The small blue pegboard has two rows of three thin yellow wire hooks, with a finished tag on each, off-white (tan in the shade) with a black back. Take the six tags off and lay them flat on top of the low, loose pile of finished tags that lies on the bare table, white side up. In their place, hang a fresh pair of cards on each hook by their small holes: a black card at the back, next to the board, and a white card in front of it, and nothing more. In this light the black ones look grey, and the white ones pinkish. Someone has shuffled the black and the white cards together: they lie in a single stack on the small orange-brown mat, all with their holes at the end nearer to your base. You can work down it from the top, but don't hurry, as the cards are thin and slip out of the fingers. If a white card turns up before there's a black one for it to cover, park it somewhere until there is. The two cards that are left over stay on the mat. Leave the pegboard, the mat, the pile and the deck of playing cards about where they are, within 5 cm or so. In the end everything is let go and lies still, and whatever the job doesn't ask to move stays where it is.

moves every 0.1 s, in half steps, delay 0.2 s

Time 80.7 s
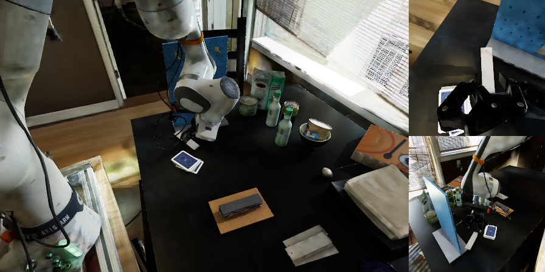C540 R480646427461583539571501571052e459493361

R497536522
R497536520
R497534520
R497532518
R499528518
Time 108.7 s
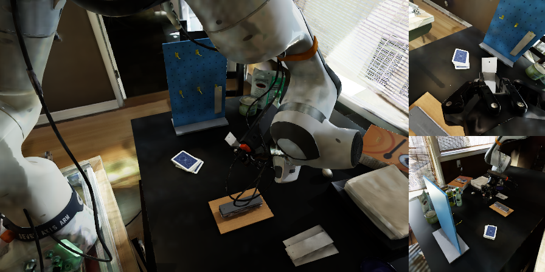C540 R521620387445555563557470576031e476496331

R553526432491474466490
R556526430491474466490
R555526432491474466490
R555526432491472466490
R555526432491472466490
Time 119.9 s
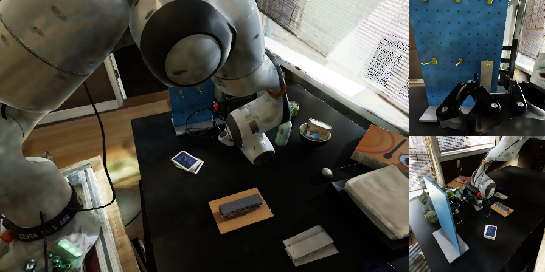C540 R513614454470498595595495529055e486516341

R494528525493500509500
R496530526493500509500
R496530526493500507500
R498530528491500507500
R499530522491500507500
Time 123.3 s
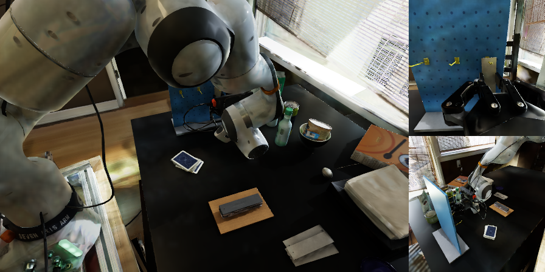C540 R511617460471500596596500529031e486518345

R499494496
R502494490
R502494486
R505494479
R506492475
R507490471
R505486470
R503484470
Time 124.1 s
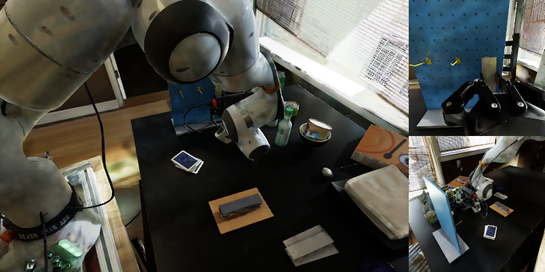C540 R511616458471501596596500529031e485516345

R503482470
R499482478
R498480477
R498482477
R495482479504496501490
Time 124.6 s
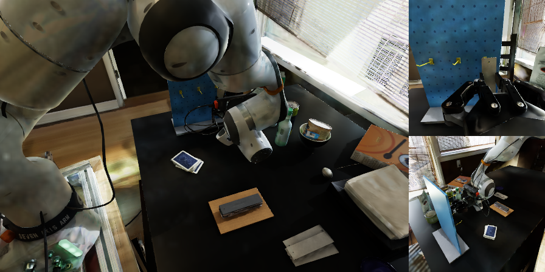C540 R513615454472501596596501528031e485514343

R496484477504494499490
R496490475
R496494477
R495496481
R492498487
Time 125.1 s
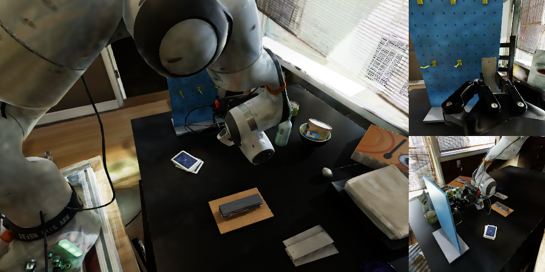C540 R514613452473500596596500527031e485513341

R491498491
R489498490
R493498493
R497498495
hold
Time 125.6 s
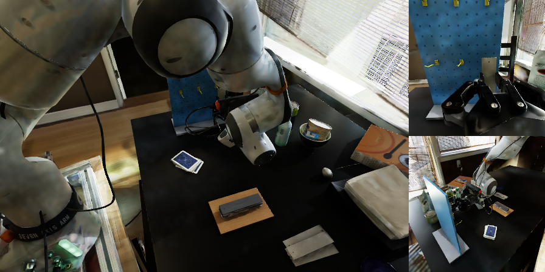C540 R513613450471500596596500529031e485512341

hold
R499500504
R499502504
R502504502
R502504502
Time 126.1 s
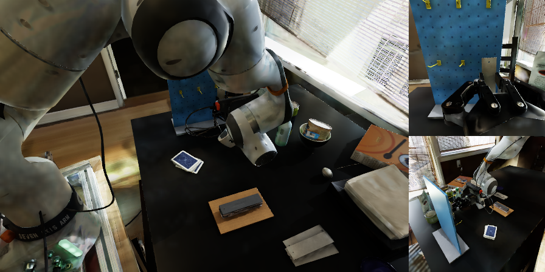C540 R513612449470500595595499530031e485512340

R504504501
R504504501
R502504500
R502504502
R502502502
R502502502
R504502503
R504502503
R504502503
R504502503
R504502503
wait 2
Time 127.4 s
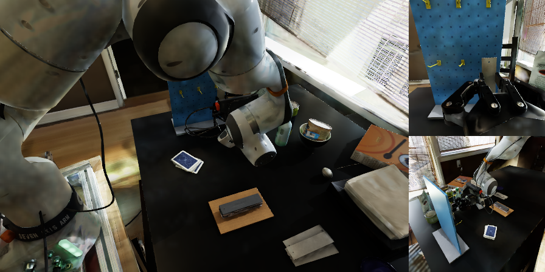C540 R513613449470499595595500530031e485513340

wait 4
R502500486
R506500475
R513502456495496493490
R518502438492490487490
R523502421487480478490
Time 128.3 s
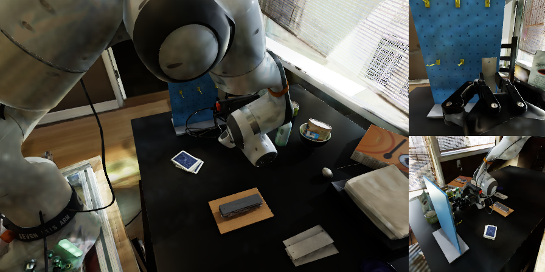C540 R514613449470500595595499530031e485513339

R526498411485474469490
R527492407483470465490
R525490405483470465490
R516488428488476474490
R514490427490476476490
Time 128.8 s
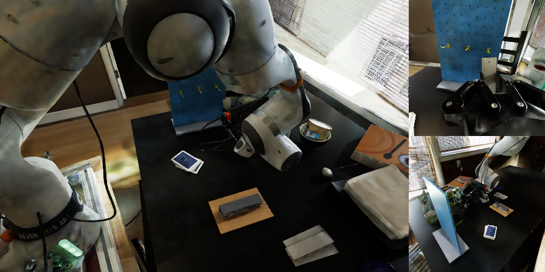C540 R519617434460515590590487542031e485511336

R513496421490476474490
R510498427492476476490
R513496419490476476490
R515496415490476474490
R515494419490476476490
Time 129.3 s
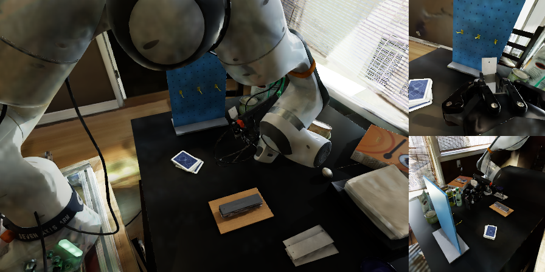C540 R524618421452530582580477555031e484508334

R515494415490476476490
R516496411490474476490
R516496413490476476490
R518496412490474476490
R518496410490474476490
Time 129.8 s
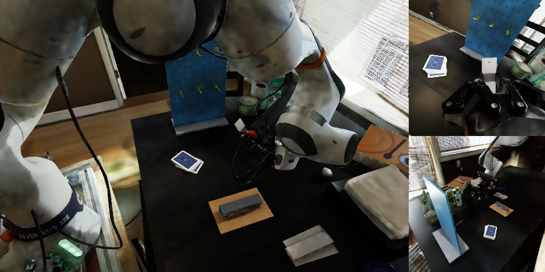C540 R530621405448545572568470567031e483506333

R516496411490474476490
R516498409490474476490
R517498407490474476490
R518500412488476476490
R520500410488476476490
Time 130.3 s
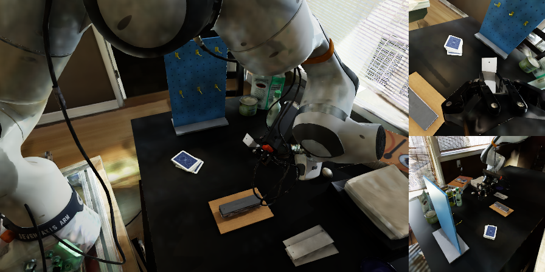C540 R536623389447559561552466578031e482505331

R521504408488474474490
R520504412488476474490
R522506412486476473490
R522506410486474473490
R519506416488476474490
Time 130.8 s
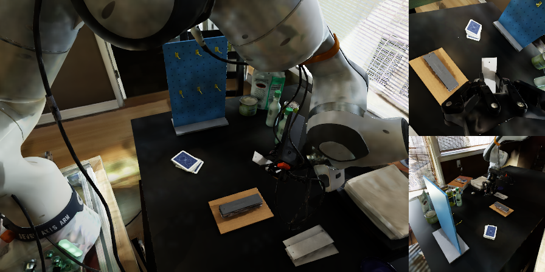C540 R542626372450572548535466587031e481503330

R518506414488474474490
R516508411486474473490
R511506417488476476490
R509508416486474473490
R508508412486474472490
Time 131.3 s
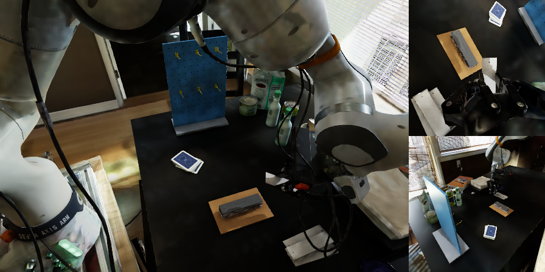C540 R549630356458583535517469594031e481502329

R502506423488476476490
R502506421486474475490
R503510417484472473490
R498506433487476478490
R497510431486474475490
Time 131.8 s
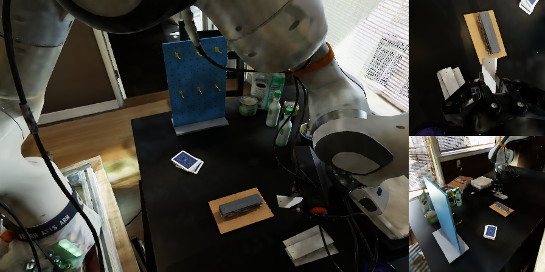C540 R556634341469593522498476597031e480500328

R500514425484472471490
R500520423481468467490
R495522426481468467490
R486512449485474477490
R482512461489478482490
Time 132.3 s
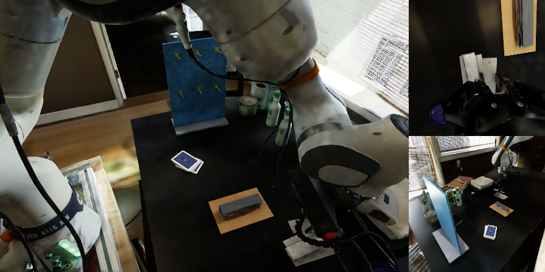C540 R562639328487599509479489597031e479499329

R483512467490480484490
R483510469492484489490
R479512476493490493490
R480514483494492497490
R482516487496494499490
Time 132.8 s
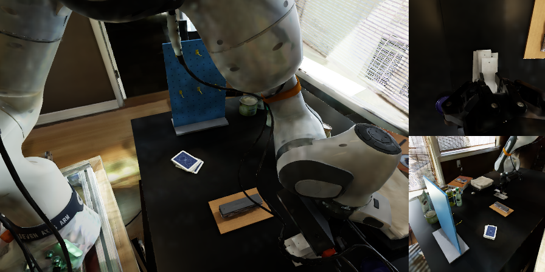C540 R563644322499600502468498595031e478499329

R483520489
R483518489
R485518490
R485518492
R487518492
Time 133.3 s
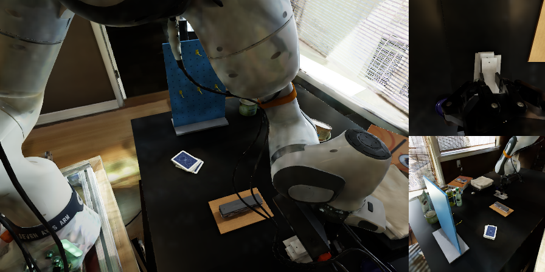C540 R562647321501600501466500594031e479500329

R489514494
R489508494
R491504494
R492502497
R492500497
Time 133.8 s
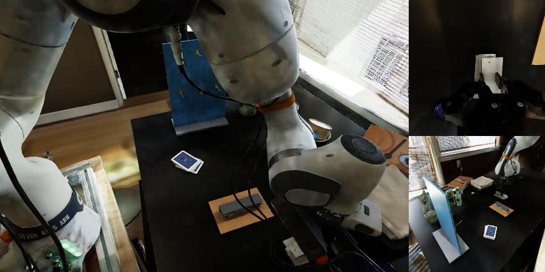C540 R562649321501600500466500594031e480501329

R492500497
R492500497
R492500497
R492500497
R492500497
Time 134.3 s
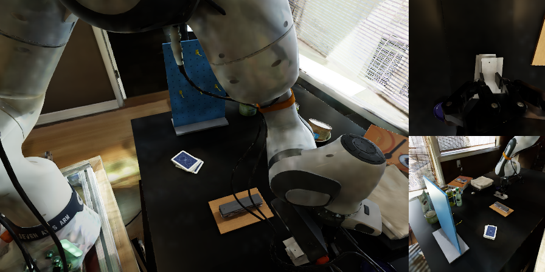C540 R562649321500600500465500594031e480501329

R494500497
R496498499
hold
hold
hold
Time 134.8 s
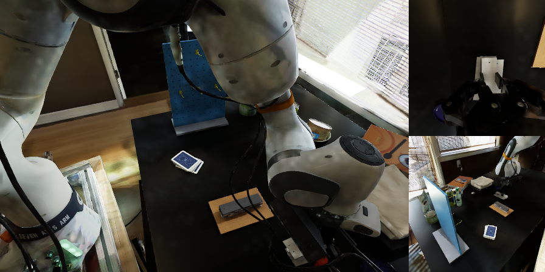C540 R561649320500600499465501594031e480501329

hold
R500498500500500500514
R500498500500500500513
R500494500500500500513
R500490500500500500505
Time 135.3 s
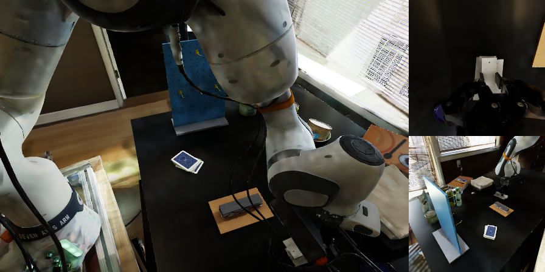C540 R561649320500600500465500594035e480501330

R500474500
R498458500
R478448513502500502518
R455442527502500502518
R431446540501502504515
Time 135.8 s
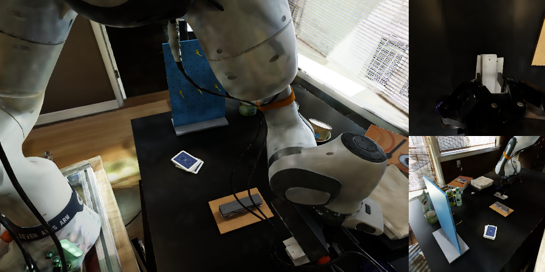C540 R562647320501600499465501594045e479499330

R415450549499502504506
R418456546
R416462547
R418466546
R416468545
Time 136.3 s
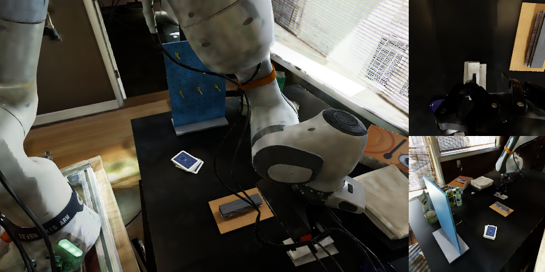C540 R551639328499600500463499593061e471490332

R414470547498506498500
R414472547498506498500
R416474545498506498500
R418480546
R422484544
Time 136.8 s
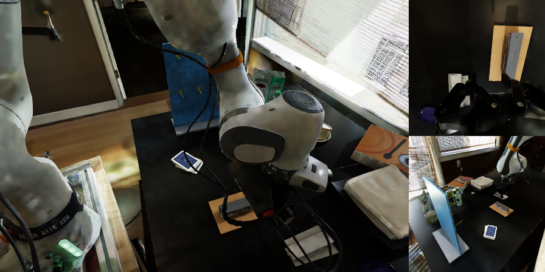C540 R536635337498600501465499593061e461483335

R431486538
R442494533
R455500527
R466504521
R477504517
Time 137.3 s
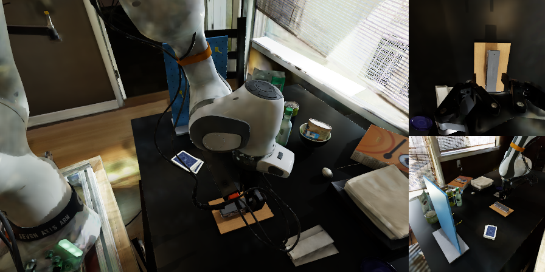C540 R522635345498600501465498594061e454478337

R490508513
R500510512
R507512509
R509518509
R509522507
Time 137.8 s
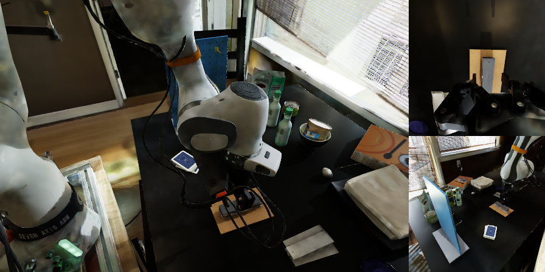C540 R517637347498600500465499594061e453478338

R509526507
R511524506
R513518506
R515512506
R515508508
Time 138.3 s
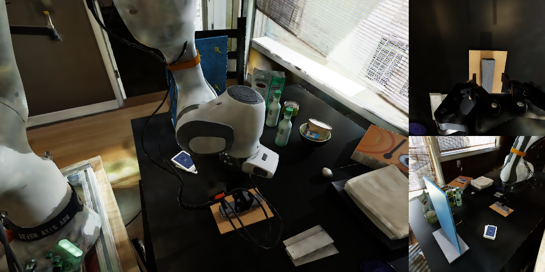C540 R516639347499600499465500594061e455479339

R517506509
R515506508
R511504506
R508504503
hold
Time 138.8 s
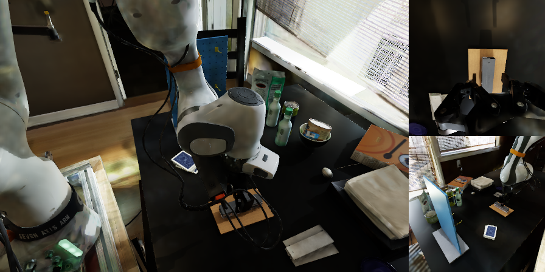C540 R517640348499600500466500594061e456480339

hold
hold
hold
hold
hold
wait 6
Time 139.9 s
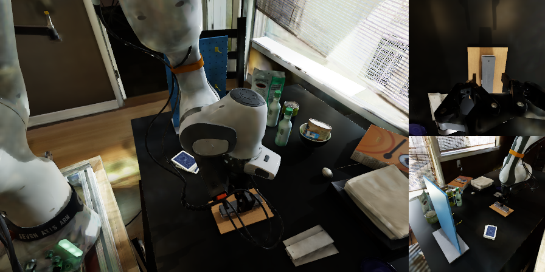C540 R518641348499600500467500594061e457481339

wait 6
R500518502500502500500
R501538504500506500500
R503540507
R501550506
R505552507
R507548509
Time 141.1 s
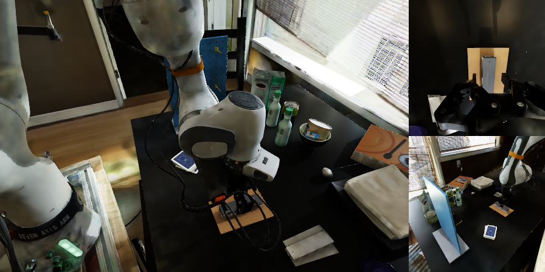C540 R518643348500600500468500595061e459482339

R509546507
R509540509
R509536509
R509532507
R509528507
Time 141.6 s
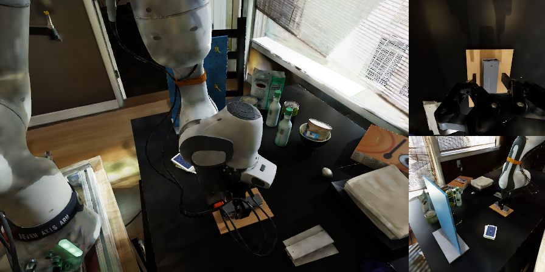C540 R517649348500600499468501595061e464486341

R507526507
R507522507
R507522507
R505520507
R505520507
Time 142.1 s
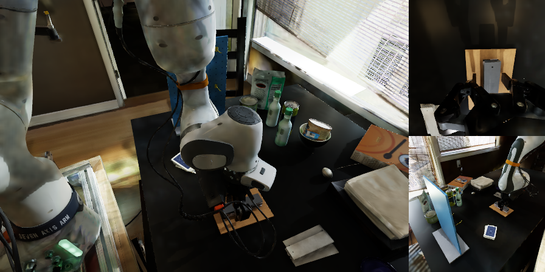C540 R518652348500600499469501595061e466488341

R505520507
R505520507
R505518507
R505518507
R505516507
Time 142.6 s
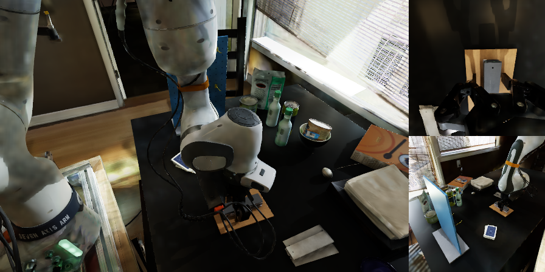C540 R518653348500600499469501595061e467489341

R505514507
R505514507
R505514507
R505512505
R504510503
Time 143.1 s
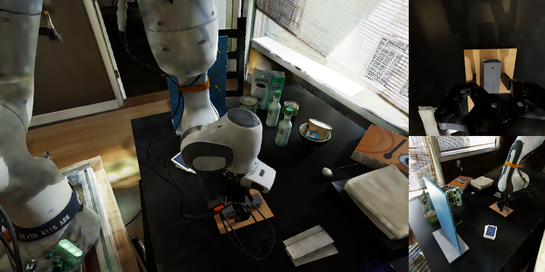C540 R518653349500600499470500595061e467489341

R504510501
R502510500
R502510500
R502510500
R502490500
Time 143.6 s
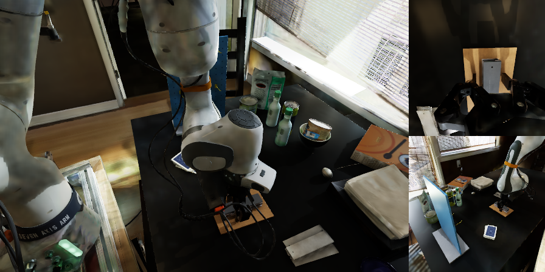C540 R518654349500600500469500595061e467489341

R502472500
R502454500
R498436500
R492440499
R488450500
R480466497
R477476494
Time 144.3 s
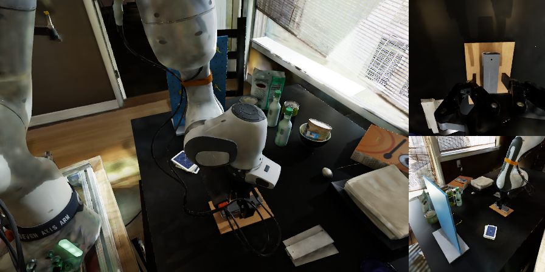C540 R521649350501600501469500595061e465487341

R477482494
R479482495
R482482497
R488484498
R494490499
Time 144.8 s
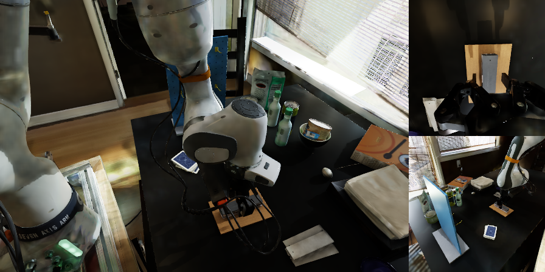C540 R519647349500600500469500595061e463485341

R498496498
hold
R502504500
R502504500
R502504500
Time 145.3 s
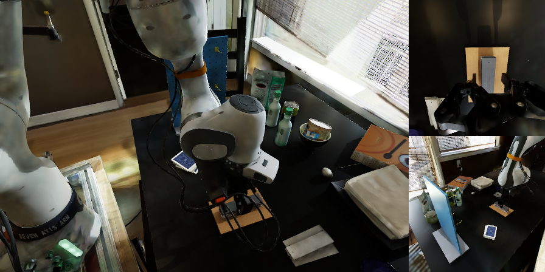C540 R518645349499600500468500595061e460483341

R502504500
R502504500
R502504500
R502504500
R502504500
R504504501
R504504501
R504504501
R504504501
R506502501
R506502503
R504500503
hold
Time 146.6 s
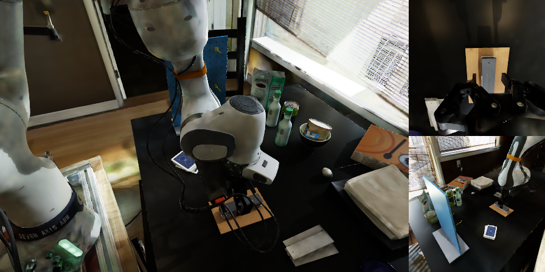C540 R518645349499600500469500595061e461484341

hold
hold
R500500500500500498474
R500500500500500498474
R500500500500500498477
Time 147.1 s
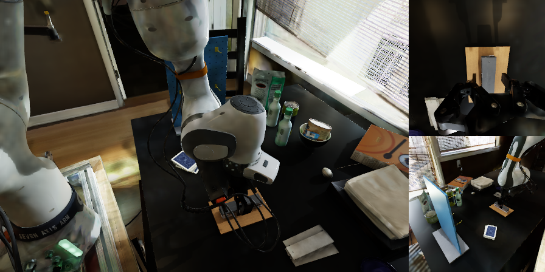C540 R518645349499600500469500595060e461484341

R500500500500500498486
R498500500500500500495
hold
hold
hold
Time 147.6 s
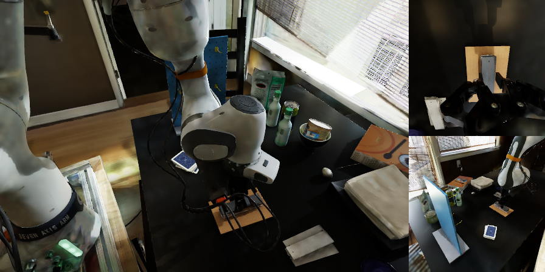C540 R518645349500600500469500595036e461484341

hold
hold
hold
hold
hold
hold
hold
hold
hold
R500498500
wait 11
R500498500500500500490
R500498500500500500490
R500500500500500500492
R500500500500500500495
R500500500500500500495
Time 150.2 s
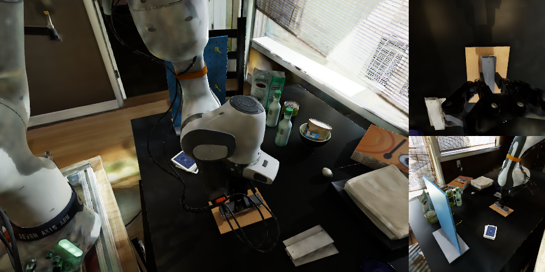C540 R518645349499600500469500595031e461484341

R500500500500500500495
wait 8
R500496500500500500469
R500490500
R500478500
R498466500
R491456507503504509490
